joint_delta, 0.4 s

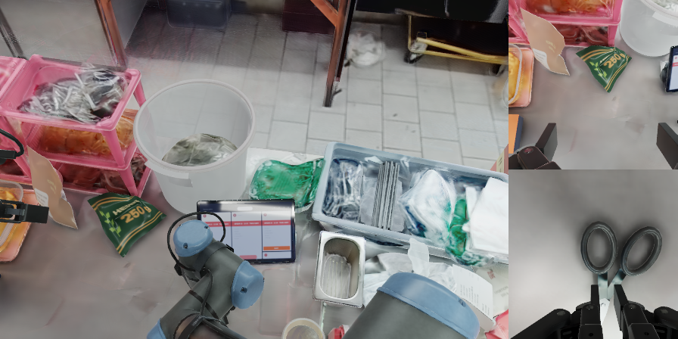R joints -33 -112 -110 -61 94 15, 362 37 19, -18 -16 -97, 65 -76 0, 15. L joints -45 -54 -111 -85 71 39, 372 368 413, 46 -1 -89, 3 -100 2, 88. Camera 16 -93 1121, 58 8 -81, 14 -99 0

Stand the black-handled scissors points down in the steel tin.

R498504500497501502520
